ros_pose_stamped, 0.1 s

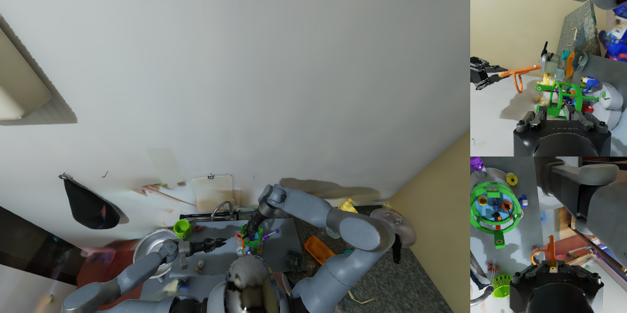R 303 -18 377, -29 52 -80, -92 8 39, 13. L 322 84 265, 20 -96 -21, -21 16 -96, 33. Camera -41 38 1313, 70 -3 -72, -5 -100 -1
right_pose: {position: {x: 0.3025, y: -0.0177, z: 0.3773}, orientation: {x: -0.604, y: 0.733, z: 0.309, w: 0.056}}
right_gripper: {position: 0.0129}
left_pose: {position: {x: 0.3218, y: 0.0835, z: 0.2645}, orientation: {x: -0.148, y: 0.763, z: -0.629, w: 0.010}}
left_gripper: {position: 0.0334}

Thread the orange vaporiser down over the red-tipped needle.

right_pose: {position: {x: 0.3023, y: -0.0177, z: 0.3773}, orientation: {x: -0.603, y: 0.733, z: 0.310, w: 0.056}}
right_gripper: {position: 0.0000}
left_pose: {position: {x: 0.3262, y: 0.0873, z: 0.2612}, orientation: {x: -0.210, y: 0.759, z: -0.615, w: -0.031}}
left_gripper: {position: 0.0344}
